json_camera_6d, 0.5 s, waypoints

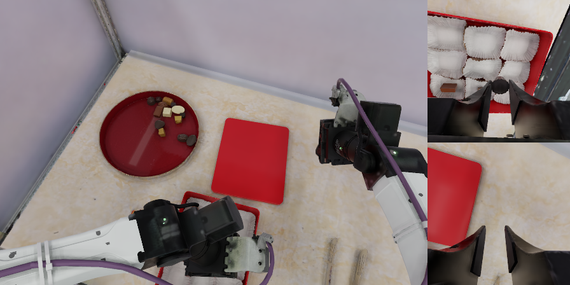R 279 16 682, -5 -22 97, 100 -7 3, 32. L -5 256 585, 43 57 70, -12 81 -58, 28. Camera 750, 0 -46 -89
{"right": {"position": [0.279, 0.016, 0.682], "rotation": [-0.062, -0.973, -0.224, 0.997, -0.071, 0.034], "gripper": 0.032}, "left": {"position": [-0.005, 0.256, 0.585], "rotation": [0.894, -0.165, -0.416, -0.120, 0.808, -0.578], "gripper": 0.028}}

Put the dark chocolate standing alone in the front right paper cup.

{"right": {"position": [0.279, 0.016, 0.682], "rotation": [-0.065, -0.974, -0.218, 0.997, -0.072, 0.026], "gripper": 0.032}, "left": {"position": [0.027, 0.304, 0.575], "rotation": [0.848, -0.148, -0.509, -0.195, 0.806, -0.559], "gripper": 0.000}}
